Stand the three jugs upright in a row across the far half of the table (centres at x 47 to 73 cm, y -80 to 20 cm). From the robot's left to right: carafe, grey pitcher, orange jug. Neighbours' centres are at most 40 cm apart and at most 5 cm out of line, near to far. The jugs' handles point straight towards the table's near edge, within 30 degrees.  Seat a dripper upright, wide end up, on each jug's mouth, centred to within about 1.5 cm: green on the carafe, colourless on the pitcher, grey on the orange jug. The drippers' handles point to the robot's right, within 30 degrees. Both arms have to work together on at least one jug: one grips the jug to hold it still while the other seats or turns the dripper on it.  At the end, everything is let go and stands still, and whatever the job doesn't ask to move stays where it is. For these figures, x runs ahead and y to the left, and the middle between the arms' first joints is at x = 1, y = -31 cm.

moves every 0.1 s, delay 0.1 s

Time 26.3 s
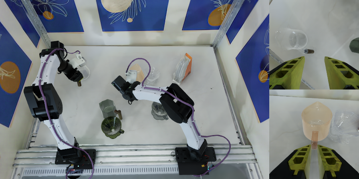C559 R497727398512565575599490492014 L419708396522594524565504424047

R482494522503482511490 L513486465508516518500
R480494516504486511490 L512485465509516518500
R480497512503489511490 L512485466509516517500
R481499509502492510490 L512486466509515517500
R483501507502493509490 L512488466509515516500
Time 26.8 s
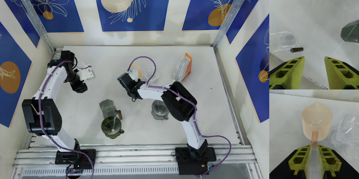C559 R496729402502564577600493504014 L429708378512597523544515411047

R484503507501494508490 L512488466509515515500
R485504507501494508490 L511489466509514514500
R486504507501495507490 L511489466510514513500
R486503507500495507490 L511490465510514513500
R487503506500495507490 L511491466510514512500
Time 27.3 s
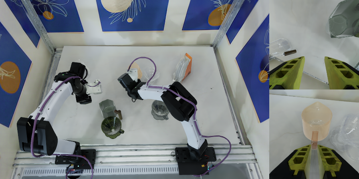C559 R496729402500564577600494505014 L437709364507597525524523406047

R487503506500495507490 L511491466510514511500
R487503506500495507490 L511492466509513510500
R488503506500496506490 L511493465509513509500
R490503505501497505535 L510494464508512509500
R493503504501498503535 L508496462507511508500
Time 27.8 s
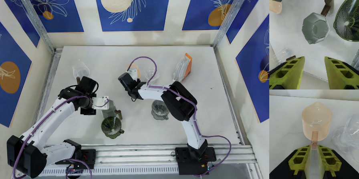C559 R494729403495564577600498508018 L447709349507595532499532405047

R496503502500499502526 L506497461507510507500
R500508499 L505497461506509506500
R502507495497500498500 L505497462506509506500
R503502491498500498500 L505498463506508505500
R503495486 L504499465506507504500
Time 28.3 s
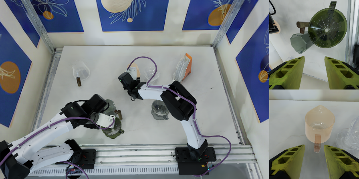C559 R492729405492562578600501509047 L457710330512593533473535410047

R504490481 L502499468506506503500
R504487485 L496497482506501502500
R503474483 L494496488506499502500
R502464481 L493495493506499501500
R503460478 L495495492506501501500
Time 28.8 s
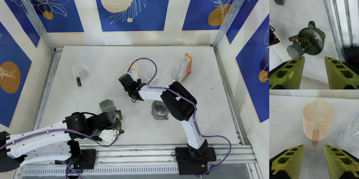C559 R493729402493563577600500510047 L462711319515593533463536414047

R504466481 L494496495506500501500
R506472484 L493495498506499501500
R508478486499503498500 L493495500506499501500
R508478488499503498500 L493495501506499501500
R506474489 L493495501506499501500
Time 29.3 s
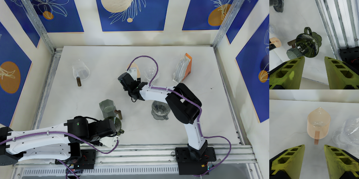C559 R493724399492564576599500511047 L463712315517593532459536416047

R505470490 L492495501505499501500
R503467491502502501500 L492496502505499501500
R502465492502502501500 L492496502506499501500
R502468493503502501500 L492496503506499501500
R501470494503502501500 L492495504506499501500
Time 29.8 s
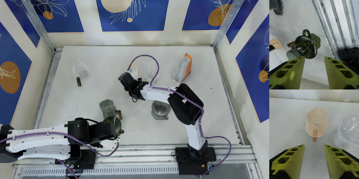C559 R494721397493565575599499511047 L464712313517593531457536417047

R500472495503502501500 L491494507506498501500
R500473495503502501500 L491494507506498501500
R500472495503502501500 L491494507506498501500
R500472495503502502500 L491494507506498501500
R500475497503503502500 L492494506505498500500
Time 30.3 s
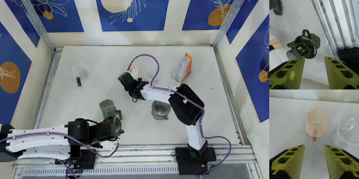C559 R494719396492565576599499511047 L463712314516593533458537417047

R501483499502503501500 L495495504504499500500
R503495500 L497497503
R504505499
R502506498
R501505499
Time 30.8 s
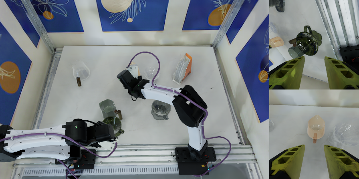C559 R494713396494563578600500508047 L462711315516592537458540418047

R500504500
R499504500
R499504500
R499504500
R500504500
R500504500
R500503500
R499503500
R500503500
R500503500
R499503500
R499503500
R499503500
R500503500
R499503500 L502512501499499500500
R500503500 L503525503499497500500
R500503500 L504534504499496500500
R500503500 L506536506499496499500
R500502500 L511528508500497497500
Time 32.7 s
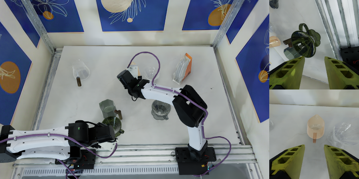C559 R494714396494563577600500508047 L461717315513592537459539418047

R500502500 L512524509500498496500
L512519507500499496500
L510517506499500497500
L509514504
L507513504
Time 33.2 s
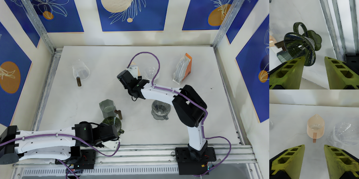C559 R494714396494563577600500508047 L462724318512592538462540416047

L505511502499501499485
L504510500499501499485
L503508499499501499484
L502508499499501500491
L502508499499501500483
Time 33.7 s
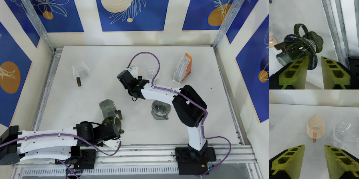C559 R494714396494563577600500508047 L463726319514591538463541417027

L502508499499501500487
L501507499499501500481
L501504500499501499488
hold
hold
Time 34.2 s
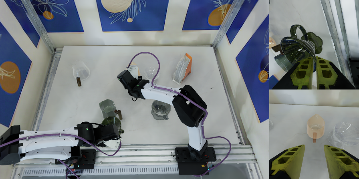C559 R494714396494563577600500508047 L464727319514591538462540417004

L499502499
L499498497
L498493497
L498486495
L498479493
L500467491
L501457490
